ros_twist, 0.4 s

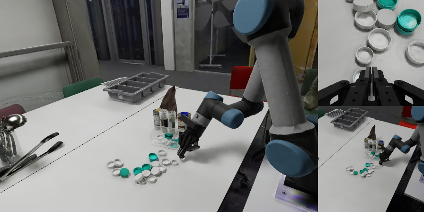R 469 97 38, 30 52 -80, 92 -38 10, 3. Camera 69 754 617, 56 -72 -41, -80 -59 -6

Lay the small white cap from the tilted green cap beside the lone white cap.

twist: {linear: {x: 0.000, y: 0.001, z: -0.002}, angular: {x: 0.00, y: 0.00, z: 0.00}}
gripper: {position: 0.002}
